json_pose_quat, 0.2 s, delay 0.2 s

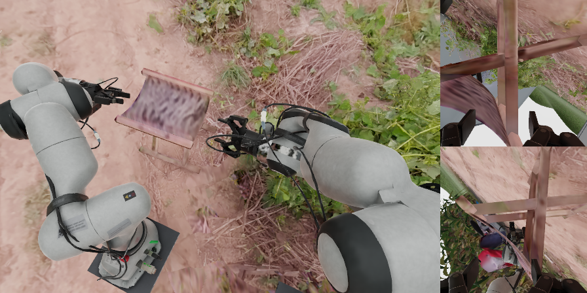R 427 179 323, 14 95 -27, -68 -11 -73, 70. L 453 619 231, 27 -96 -10, 79 28 -55, 70. Camera 11 -15 1114, 41 18 -90, 41 -91 0
{"right": {"position": [0.427, 0.179, 0.323], "rotation": [0.580, -0.725, 0.333, 0.166], "gripper": 0.070}, "left": {"position": [0.453, 0.619, 0.231], "rotation": [0.394, 0.259, 0.695, -0.543], "gripper": 0.070}}

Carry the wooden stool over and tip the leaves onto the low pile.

{"right": {"position": [0.404, 0.048, 0.430], "rotation": [0.456, -0.842, 0.277, 0.076]}, "left": {"position": [0.443, 0.635, 0.272], "rotation": [0.409, 0.203, 0.724, -0.517]}}
